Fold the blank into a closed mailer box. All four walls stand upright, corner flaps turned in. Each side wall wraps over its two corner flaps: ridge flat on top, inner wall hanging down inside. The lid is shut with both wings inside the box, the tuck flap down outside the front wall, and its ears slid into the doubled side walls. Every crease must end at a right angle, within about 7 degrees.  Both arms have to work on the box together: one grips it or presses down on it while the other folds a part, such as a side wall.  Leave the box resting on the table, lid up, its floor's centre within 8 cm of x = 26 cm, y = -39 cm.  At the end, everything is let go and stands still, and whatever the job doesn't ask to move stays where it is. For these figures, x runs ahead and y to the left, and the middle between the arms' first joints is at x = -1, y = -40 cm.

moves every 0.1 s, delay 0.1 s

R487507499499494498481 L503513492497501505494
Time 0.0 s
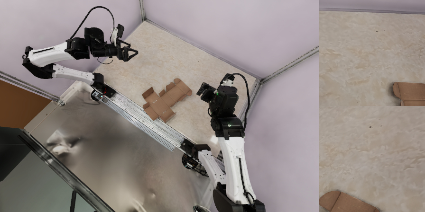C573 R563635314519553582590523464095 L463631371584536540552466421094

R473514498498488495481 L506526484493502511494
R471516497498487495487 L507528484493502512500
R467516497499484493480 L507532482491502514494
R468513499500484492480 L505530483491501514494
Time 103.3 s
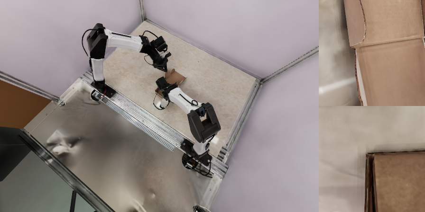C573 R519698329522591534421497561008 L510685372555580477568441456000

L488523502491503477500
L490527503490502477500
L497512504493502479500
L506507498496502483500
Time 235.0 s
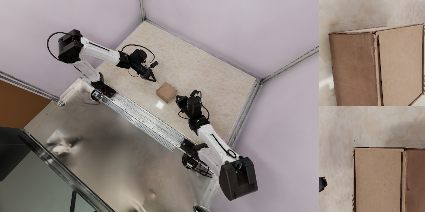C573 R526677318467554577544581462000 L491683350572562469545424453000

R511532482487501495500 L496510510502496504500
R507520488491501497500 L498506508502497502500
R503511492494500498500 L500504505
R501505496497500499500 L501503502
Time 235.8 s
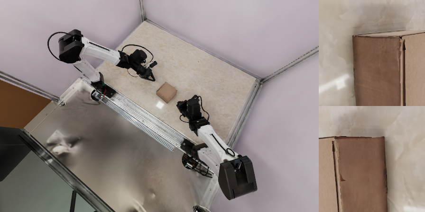C573 R529687312470566569548573451000 L489687353570566473550427453000

R499498501 L501498500
R499498501 L501498500
R500498501 L501498500
R500498502 L501498499
R500498501 L501498499
R500498501 L501498499
R500498501 L501498499
R500498501 L501498499
R500498501 L501498499
R500498501 L501498499
R501495502500500500524 L500495499500500500524
R501491503500499500524 L500491499500500501524
R501487504499498500540 L500488499500499502540
R501483505499497500525 L500484499500499502524
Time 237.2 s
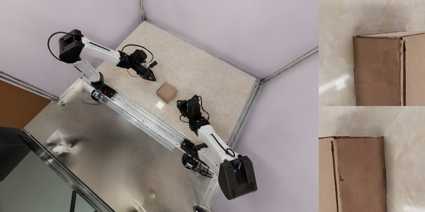C573 R530687312471566569548573451026 L489687353570566473550428453028

R501480505499495500540 L501478500501499501539
R500482503498494500527 L502475501501499501526
R500484501497494499540 L502475501501498501538
R499486500497494499525 L501477500501498502524
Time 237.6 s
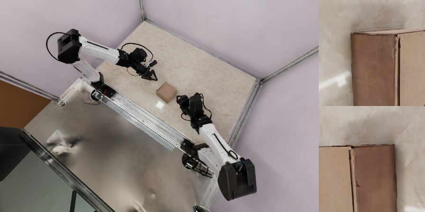C573 R531682314470566569549572451074 L489684353569567473552428453075

R498489499497495499516 L500483500501498502515
R498493498498496500500 L499487500
R498495498498496500500 L500489500
R498495499499497500500 L501489500
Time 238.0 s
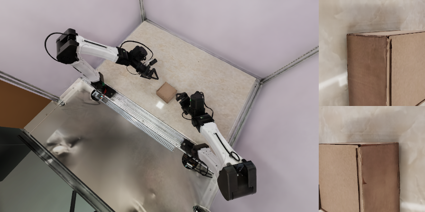C573 R531680314469568566551571451094 L489682353568569474553429453094

R499494501 L502488500
R499493502 L502488500
R499494502 L503488499
R499497501 L501492499
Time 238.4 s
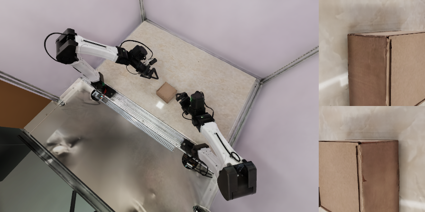C573 R531679314468568566551571451094 L489680354568569475554430453094

L500497499
hold
L500502500
hold
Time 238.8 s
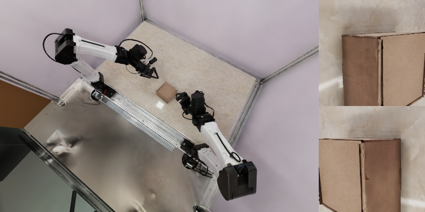C573 R530679314467569565552571452094 L489678354569569476554430453094

hold
hold
hold
hold
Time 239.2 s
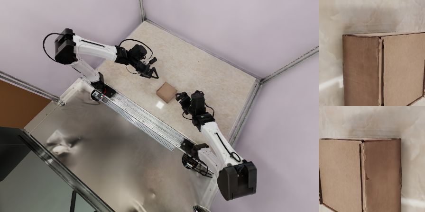C573 R530679314467569565552571452094 L489678354568569476554430454094

hold
hold
hold
hold
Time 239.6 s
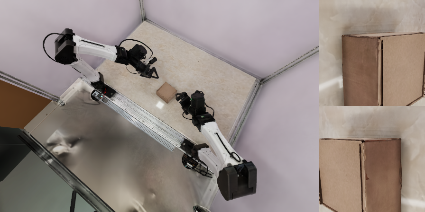C573 R530679314467569565552571452094 L489678354569569476554430454094

hold
hold
hold
hold
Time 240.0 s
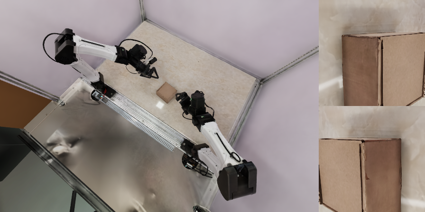C573 R530679314467569565552571452094 L489678354569569476554430454094

done
